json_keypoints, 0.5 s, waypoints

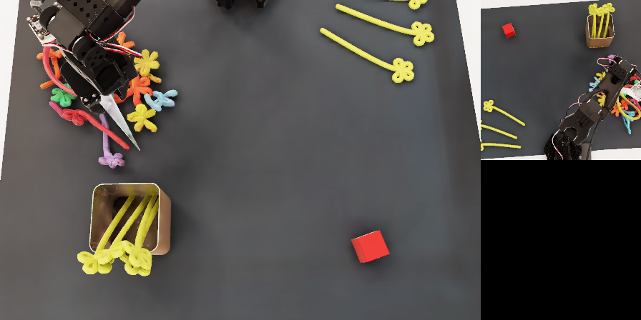R 186 -161 38, 2 -2 -100, -63 78 -2, 24. Camera 385 14 561, -24 -1 -97, -4 100 0
{"arm": {"points": [183.7, -158.7, 157.6, 199.3, -177.9, 38.1, 171.8, -143.6, 37.1]}}

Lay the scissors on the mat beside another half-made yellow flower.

{"arm": {"points": [183.2, -167.8, 141.6, 196.3, -185.6, 21.6, 169.3, -149.8, 21.7]}}
